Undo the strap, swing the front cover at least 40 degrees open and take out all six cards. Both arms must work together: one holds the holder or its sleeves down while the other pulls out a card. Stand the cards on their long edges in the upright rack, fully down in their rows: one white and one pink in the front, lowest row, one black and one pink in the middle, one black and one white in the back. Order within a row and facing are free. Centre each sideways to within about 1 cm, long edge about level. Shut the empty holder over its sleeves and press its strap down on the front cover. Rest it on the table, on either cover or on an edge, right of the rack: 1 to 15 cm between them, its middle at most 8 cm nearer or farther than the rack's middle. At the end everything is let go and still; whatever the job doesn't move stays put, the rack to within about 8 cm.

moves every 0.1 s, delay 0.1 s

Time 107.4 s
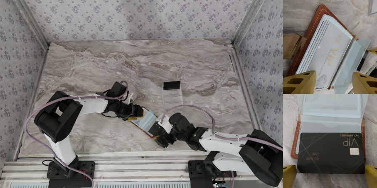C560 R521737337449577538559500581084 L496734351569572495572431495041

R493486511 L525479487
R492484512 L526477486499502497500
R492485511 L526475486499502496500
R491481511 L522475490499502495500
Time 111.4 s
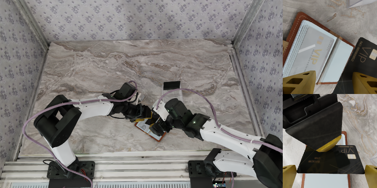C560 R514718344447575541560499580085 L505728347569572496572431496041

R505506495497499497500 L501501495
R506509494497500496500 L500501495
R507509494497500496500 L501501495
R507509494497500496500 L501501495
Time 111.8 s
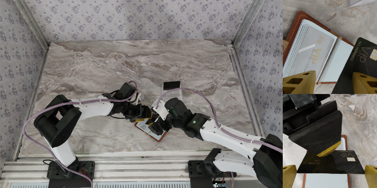C560 R513716344446573541560500580084 L505728347569572495572431496041

R507509495497500496500 L501501496
R507509495497500496500 L501501497
R507509496497500496500 L501501498
R507508497498500496500
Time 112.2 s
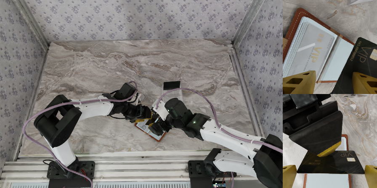C560 R513717344445573540560500580084 L505728346569572494572431496041

R506507498498501497500
R506506498499501497500
R505506498499501497500 L499499502
R505506499499501497500 L499499502
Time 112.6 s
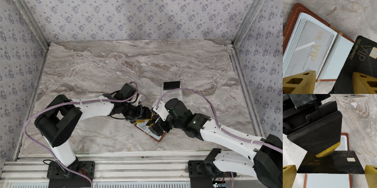C560 R514717343446574539559500580084 L505728345569572492572431496041

R505506499 L499499503
R504506498 L499500503
R511504493 L499499503501499500495
R519503488 L500499503501499500495
R527498493494506494500 L499499503501499500494
R532499500489512489500 L499499503502499500494
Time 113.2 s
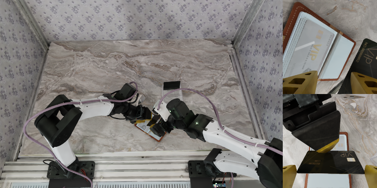C560 R516715342446574540560500580084 L505728345569572492572431496037

R535498509483518484500 L500499503502500500494
R536494514480522482500 L500499503501500500495
R538497516477525480500 L500499503
R540501513475526479500 L500499503
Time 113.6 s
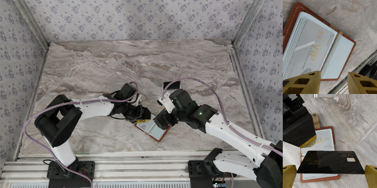C560 R522708348459582540572502570084 L505728345569572492572431496029

R536506512476524480500 L486500507
R532507511477523482500 L471501512501501500500
R525509511479519485500 L457501516
R520509512481516488500 L449501514501504499500
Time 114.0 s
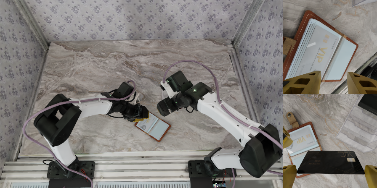C560 R529705356479593531586502552084 L501729349568573494573431497029

R515510513483514490500 L465498503501506498500
R511510514484513491500 L483495493501508498500
R508511516484513492500 L497492488501507497500
R506512517484513492500 L501491489500506497500
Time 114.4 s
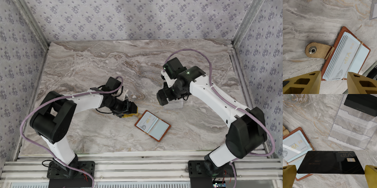C560 R530704365488597522591502540084 L490731354567574494574433498029

R506512517484513493500 L501491491500505497500
R506512515483513493500 L501491492500504497500
R506512514482513493500 L501492494501503497500
R506513513481513493500 L501495496
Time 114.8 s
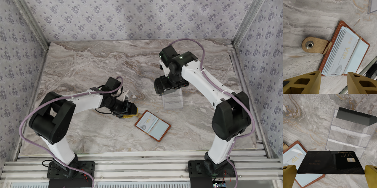C560 R528703376493598516595502530084 L490730352568573492572431495029

R505514512481513493500 L501499497
R505515509480513493500 L500501498
R507515507479513493500 L500502499
R508516505478513493500
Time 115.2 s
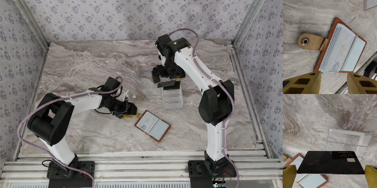C560 R526703386496599510598502521084 L490729351569572491571430494029

R515519497480511493500
R520522489481508494500
R525523481483505495500
R526522484486503496500
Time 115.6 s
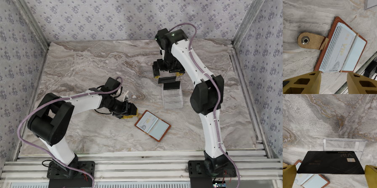C560 R527704393500600503599500512084 L490729351569572491571430494029

R519522485488502497500
R512518485490501498500
R505511488493499499500
R502507489494499500500
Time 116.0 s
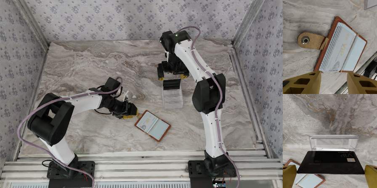C560 R533708391503600496600498507084 L490729351569572491571430494029

R502506489494499500500
R503506489494499500500
R503505490494499500500
R502503492496500500500
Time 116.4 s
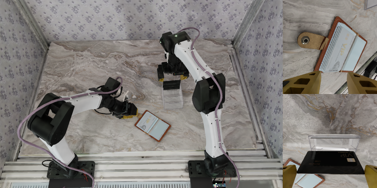C560 R533710391503600494600498508084 L490729351569572491571430494029

R502501494497500500500
R503500494497500499500
R503499496
R502498497
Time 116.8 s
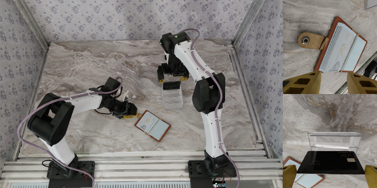C560 R533710389502600492600498509084 L490729351569572491571430494029

R501499499
hold
hold
hold
